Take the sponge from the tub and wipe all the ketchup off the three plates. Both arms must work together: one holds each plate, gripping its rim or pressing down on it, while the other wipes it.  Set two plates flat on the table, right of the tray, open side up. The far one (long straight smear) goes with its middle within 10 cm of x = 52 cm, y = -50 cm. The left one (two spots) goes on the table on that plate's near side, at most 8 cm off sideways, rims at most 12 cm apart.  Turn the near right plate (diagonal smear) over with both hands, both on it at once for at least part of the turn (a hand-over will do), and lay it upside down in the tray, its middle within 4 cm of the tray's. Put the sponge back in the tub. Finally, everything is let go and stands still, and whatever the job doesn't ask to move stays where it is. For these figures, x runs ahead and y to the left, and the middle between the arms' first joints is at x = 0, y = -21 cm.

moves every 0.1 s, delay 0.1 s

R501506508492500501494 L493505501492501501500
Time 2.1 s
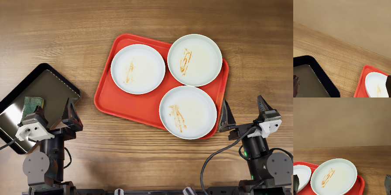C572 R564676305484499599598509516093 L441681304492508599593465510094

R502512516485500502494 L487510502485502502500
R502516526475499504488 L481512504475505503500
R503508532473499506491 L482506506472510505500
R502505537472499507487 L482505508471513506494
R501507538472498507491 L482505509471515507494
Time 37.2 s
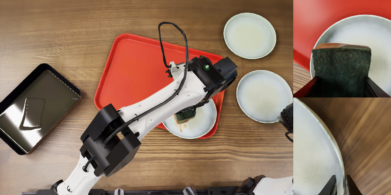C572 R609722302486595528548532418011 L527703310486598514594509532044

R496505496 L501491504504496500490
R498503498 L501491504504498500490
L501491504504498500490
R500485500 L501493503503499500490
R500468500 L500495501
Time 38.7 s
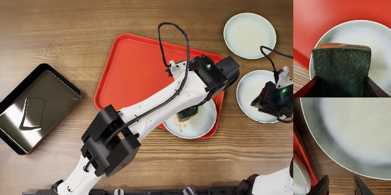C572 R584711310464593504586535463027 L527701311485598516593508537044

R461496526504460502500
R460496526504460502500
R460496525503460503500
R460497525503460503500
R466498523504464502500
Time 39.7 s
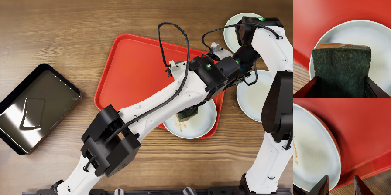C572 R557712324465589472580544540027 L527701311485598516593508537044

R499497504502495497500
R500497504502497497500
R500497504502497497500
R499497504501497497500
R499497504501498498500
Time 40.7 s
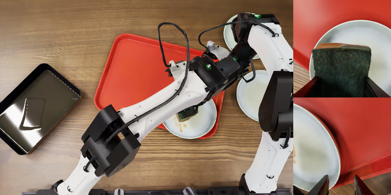C572 R556712325469591472579541545027 L527701311485598516593508537044

R500507490
R500514480499500499500
R497522475
R493520480
R492514488
R493509492
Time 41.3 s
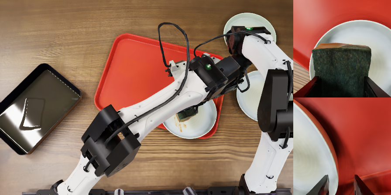C572 R555721319470590468579542545027 L527701311485598516593508537044

R496503495
R497499497
R498499496500502500495
R498498496501502500495
R498498496
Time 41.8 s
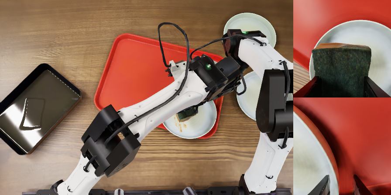C572 R554724319471590469579541546024 L527701311485598516593508537044

R499498495
R499498495
R499498496
R499497498500501501477
R499497499500501501477
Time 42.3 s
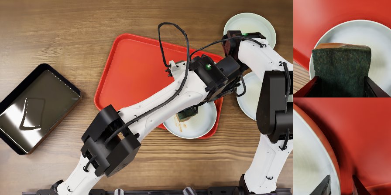C572 R553724318471591469579541545014 L527701311485598516593508537044

R499497501501500501495
R500498501
hold
hold
L498512497501501500490
L498524493501503500490
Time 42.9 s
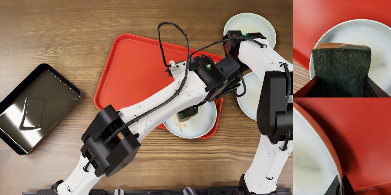C572 R553723318470591470579541545003 L527701311486598517593507537044

L495538489500504501490
L493547487499504502490
L492544489499503503490
L492538491499501503490
L494526505
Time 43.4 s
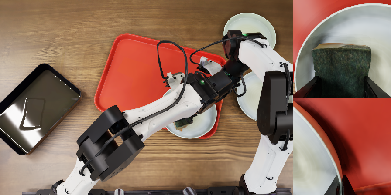C572 R553723318470591470579541545003 L527715308488598518594505534044

L494519516499500503490
L500516515499501503490
L507516513499500503490
L510516497498500504490
L511515484498500504490
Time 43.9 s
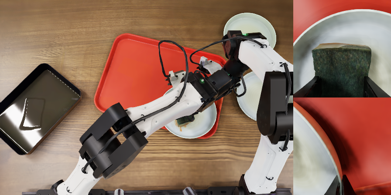C572 R553723318470590470579541545003 L529717311490598520594503533044

L505514476498499504490
L501514474499498503490
L488514485499497504490
L478512496499496504490
L478513511499497503490
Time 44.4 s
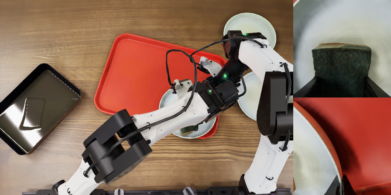C572 R553723318470590470579541545003 L531717304490598519595504531044

L478514521499498504490
L483514525499498504490
L491515525499499504490
L504514511499501503490
L511516498499501504490
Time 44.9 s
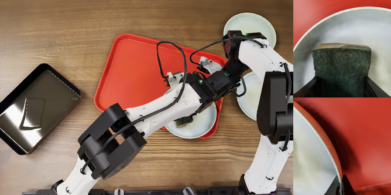C572 R553723318470590470579541545003 L528717311491598520594502533044

L509515484498500505490
L508515475498500504490
L500514477499498504490
L489514483499497504490
L479513499499496504490
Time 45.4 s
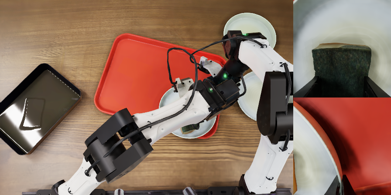C572 R553723318470590470579541545003 L532717305490598519595504530044

L475512511499497503490
L484504513499498504490
L491495513499498504490
L494474510500499503490
L495458510
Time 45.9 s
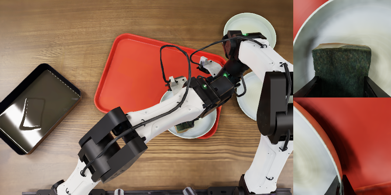C572 R553723318470590470579541545003 L528714306488598517594506533044

L471459509503500501490
L452461511506500498490
R500490500 L430471509507501499490
R500479500 L420484508508501501490
R500465502 L424495505506502504490
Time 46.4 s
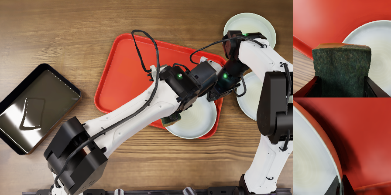C572 R553723318470590470579542545003 L516698307491598520594501534044

R499454508503501501497 L432499504505503505490
R498453510505501501497 L451502504503504505490
R497459508504501501497 L463504503502503505490
R497474506503501501497 L478507503501503505490
R497486505 L486508503500502505490
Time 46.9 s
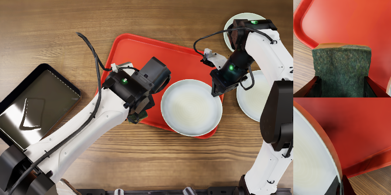C572 R554708317471590469579541545003 L491693308493596528595497532044

R498492503 L492508503500501504490
R498493503 L492508503500500504490
R497493502 L492508503500499504490
R497494503 L492508503500499504490
R498495501 L494507503500499503490
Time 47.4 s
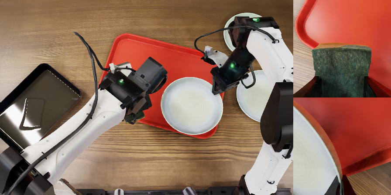C572 R554706318471591470580540545003 L490694308493596528595499530044

R498496501 L496506502
R498498500 L498505501
R498499500 L499504500
R498500500 L500503500
R498500500 L500504500
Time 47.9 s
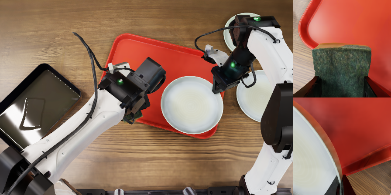C572 R554705318471591470580540545003 L489694309491595529595500531044

L500503500
hold
hold
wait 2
L484502499500502500490
L468503499500505500490
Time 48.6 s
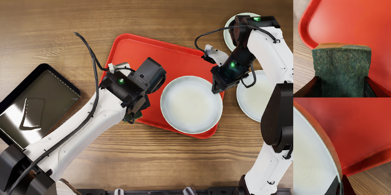C572 R553705318470591470580541545003 L488696309490595528595501531044

L446501496500510500490
L437496496501515498490
L432496494501519497490
L433500493500523498490
R496497505508499499497 L435502493499525498490
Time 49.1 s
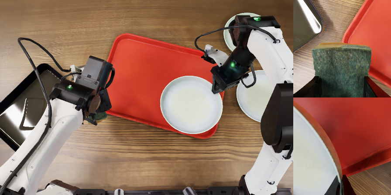C572 R553705318470591470580541545003 L460698309490595528596502528044

R493493510516498498497 L437502494500527498490
R490489512523497497497 L438502496501529497490
R490489510525496495497 L440501497502530497490
R491491510526497493497 L441502499503531497490
R493493509525498492497 L440502504503530497490
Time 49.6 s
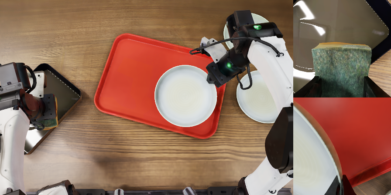C572 R548699326470596500577524559003 L426702305495597525599502512044

R494493510525498492497 L453510511507527498490
R496493511526499492497 L467521515508523499490
R496492511526499491497 L489532512507518498490
R497491511526500491497 L502540507504512497490
R497490513526501491497 L511533502503508495490
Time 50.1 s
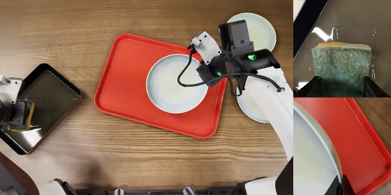C572 R541690334473587542574491567003 L406714306500596528599503490044

R498490514527501491497 L511523502502505495490
R499492514527501490497 L508509504503503496490
R500495514527501489497 L507503505503502496490
R500500514527501489497 L507501505503502496509
R500504514527502489497 L507501505503502496500
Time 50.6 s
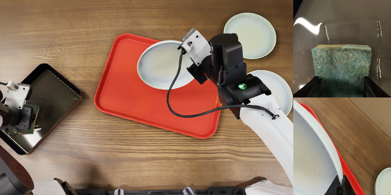C572 R534680343472559576571460558003 L407721306502596527599502486044

R500509514526502489497 L507501505503501496525
R500512514526502488497 L507501505503501496524
R499522515524502488497 L508483503502501496512
R498532515522503487497 L506464502502501497500
R500544511514503487497 L506443514503496495500
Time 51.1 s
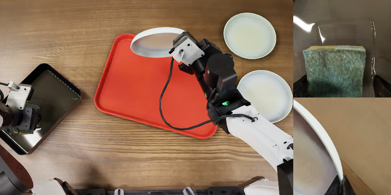C572 R529671351470514594568434531003 L410721304507597525599497485067

R502552507507504488497 L505427531507491495500
R506548502501504491497 L516439548507482488500
R507541500497505493497 L530457556505474480500
R508530498496505495497 L542472557500468472500
R508524498497505497497 L547480554495465466500
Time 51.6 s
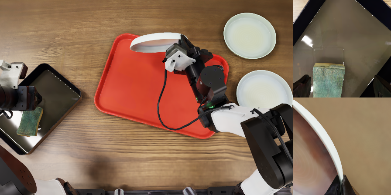C572 R527681354470503595563425522003 L415704314516594529599485494067

R508521498497504497497 L551479552491464465500
R508522498496504497497 L553476551489464465500
R508521498496504497497 L557476547485465465500
R508521498496504498497 L559476543481466465500
R508521498496504498497 L561477538477468466500
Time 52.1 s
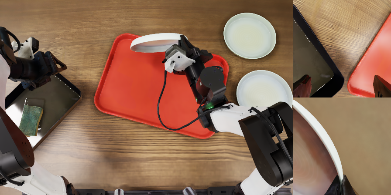C572 R527682354471503596562424521003 L438699335545585528576447538067

R507517499496504498497 L562478535474470467500
R505508500498503499497 L563478530470472468496
R503502501 L564478526467473469500
R502502500 L564479522465476471493
L564478519463478472495
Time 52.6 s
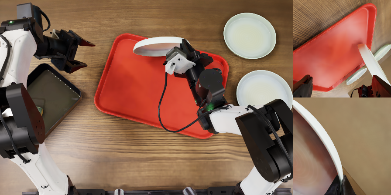C572 R529686353474506596561424522003 L460696347566573520540444572064

L558479515465480475494
L552481513468483478500
L539482509474486483500
L530484509480489486500
L518485507488492491500
